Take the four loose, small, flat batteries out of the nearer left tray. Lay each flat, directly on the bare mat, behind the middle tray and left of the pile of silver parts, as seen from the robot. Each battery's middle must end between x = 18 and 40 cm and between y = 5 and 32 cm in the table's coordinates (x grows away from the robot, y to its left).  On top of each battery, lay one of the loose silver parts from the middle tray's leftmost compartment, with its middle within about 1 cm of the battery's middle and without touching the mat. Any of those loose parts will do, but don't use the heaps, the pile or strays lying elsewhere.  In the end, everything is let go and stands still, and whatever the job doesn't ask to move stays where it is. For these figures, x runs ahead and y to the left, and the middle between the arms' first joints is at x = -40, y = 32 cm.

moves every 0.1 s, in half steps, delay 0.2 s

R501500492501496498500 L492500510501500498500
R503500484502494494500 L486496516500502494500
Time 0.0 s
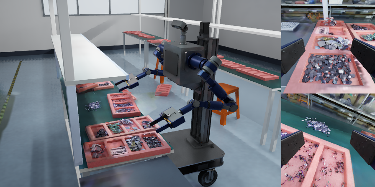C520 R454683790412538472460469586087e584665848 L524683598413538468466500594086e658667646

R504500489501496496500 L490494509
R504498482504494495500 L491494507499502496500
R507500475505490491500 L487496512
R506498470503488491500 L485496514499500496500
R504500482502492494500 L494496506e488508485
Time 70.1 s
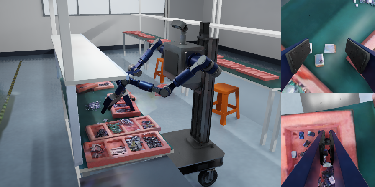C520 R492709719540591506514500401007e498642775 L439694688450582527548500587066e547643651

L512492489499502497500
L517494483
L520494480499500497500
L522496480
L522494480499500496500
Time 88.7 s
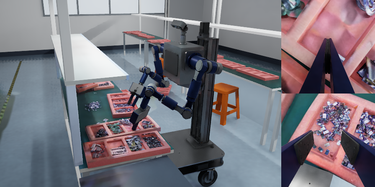C520 R485700727456583465438500578050e560677796 L493708641468593520554501584000e580671627

R500506500
R500506500
R500508500
R500508500
R502506501
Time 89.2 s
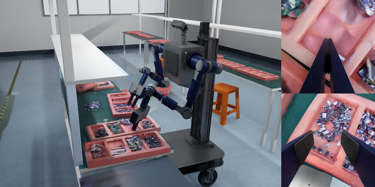C520 R485701727456583465438500578050e560677797 L493708641468593520554501584000e580671627

hold
hold
hold
hold
R502504501500502500472 L497502508
R504506499500502500472 L497502514
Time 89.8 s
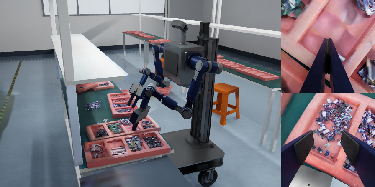C520 R485702727456583465438500578050e561677798 L493708641468593520554501584000e580671627

R504508499500500500489 L500500519
R502510501 L501498522
R502514501 L500498519
R501516498 L500500517
R500514500 L497498509
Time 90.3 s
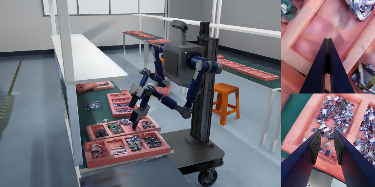C520 R486704727456583465438500579023e562677799 L493708645468593520555500584000e579671629

R499514502 L494494504
R499514502 L495488502
R500512500 L495482502
R500504500500486500500 L498476499501498503540
R500498500500472500500 L499472496503494503540
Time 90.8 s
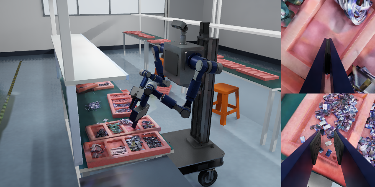C520 R486708726456582465438500578023e562677801 L492707647469593520554500584000e579671630

R499500502502468501495 L503476492504488506540
R502502501502468501495 L503478492505484510526
R500502500500470500495 L505482493506484513514
R499504502500474500500 L505482493507484511500
R501504503500480500500 L505486493506486508500
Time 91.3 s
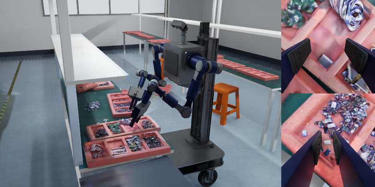C520 R487708726466583455420500560018e554678809 L493700646461590520547500588064e580672632

R501502503500490500483 L502486494503486510500
R500500500500498500484 L502486494503486510500
R500500500500500500489 L504488495504488508500
R500500500500500500489 L504498495502490507500
R500500500500500500489 L503508497502492507500
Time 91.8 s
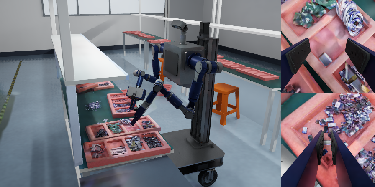C520 R487708726471582451414500551012e549679813 L493696644451585518534500594066e587675635

L503508497502494505500
L501508498
L500508500
L500508500
L501508498
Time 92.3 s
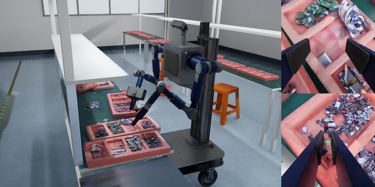C520 R487708726471582451414500551012e549679813 L494697644447583517530499596066e591676637

L499508497
L500510500
L500508500
L500506500
L500506500
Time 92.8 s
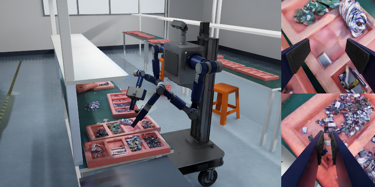C520 R487708726471582451414500551012e549679813 L494699644446583517529499596066e593677637

L500508500
L500510500499502502500
L499508497
L501504498
hold
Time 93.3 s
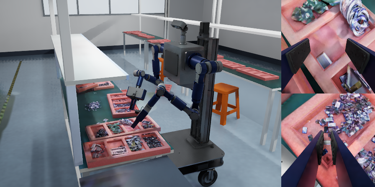C520 R487708726471582451414500551012e549679813 L494701644446582517530500595066e594677637

hold
hold
L498500499501504498460
L499500497499506497460
L498500495498512495460
L498502495498518493469
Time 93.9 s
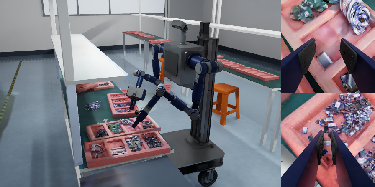C520 R487708726471582451414500551012e549679813 L494702644447583518531499595037e594677636

L494500492496522492489
L496502492495526490500
L497502490495528490500
L495500490493530489500
L495500490493528491500
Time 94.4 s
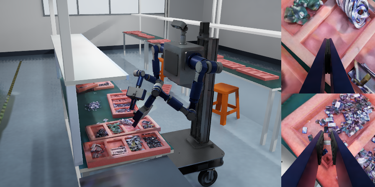C520 R487708726471582451414500551012e549679813 L493703642457587524549500587000e587674628

L495500490494524492500
L498502493496520492500
L498500493496518494500
L498502495495516496500
L498500495497514497500
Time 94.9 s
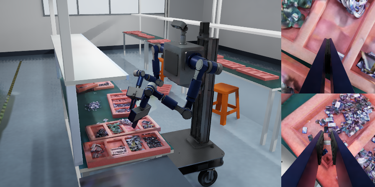C520 R487708726471582451414500551012e549679813 L492704640470591528567500574000e578668620

L499502496497510497500
L499506497499508497500
L501512498
L503516499
L503516499
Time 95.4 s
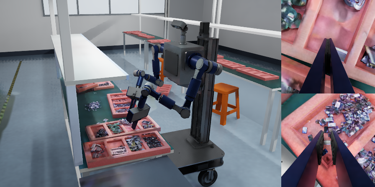C520 R487708726471582451414500551012e549679813 L492705639475593528574500567000e575666617

L501512498
L501508498
L501508498
L501506498
hold
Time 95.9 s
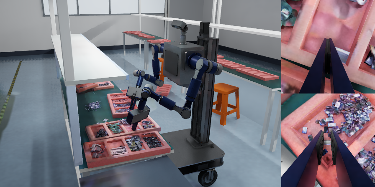C520 R487708726471582451414500551012e549679813 L492708639475593528574500567000e576666617

L506500502
L511498506
L511498506
L509500503
L504500506
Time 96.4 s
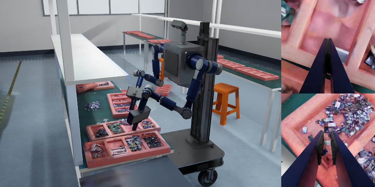C520 R487708726471582451414500551012e549679813 L493709640475593528574500567000e577667617

L499498508
L497498508
L499500504
hold
hold
